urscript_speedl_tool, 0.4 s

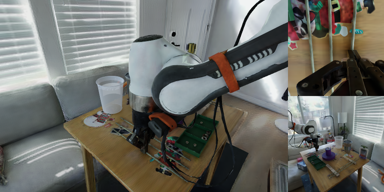R 8 412 394, 0 100 0, -67 0 -74, 4. Camera 424, 1 48 88, 100 -2 0

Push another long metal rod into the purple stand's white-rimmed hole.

speedl(in_tool([-0.008, -0.020, -0.100, -0.09, 0.11, 0.10]), a=5)
rq_move(254)
